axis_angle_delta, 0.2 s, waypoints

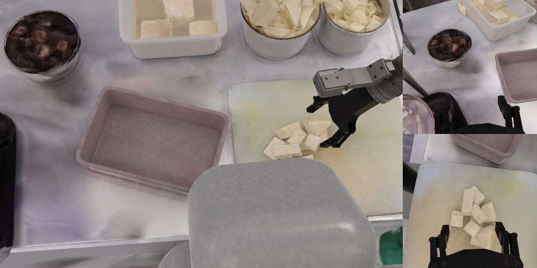R 367 -177 145, -11 56 -82, 98 19 0, 72. L 360 439 233, 76 -31 -57, -37 -93 1, 72. Camera -32 81 1051, 40 -2 -92, -6 -100 0

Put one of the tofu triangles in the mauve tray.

right position: 0.0 0.7 -0.3; rotation: -0.62 -0.42 -0.66 1.5; gripper: 6.8
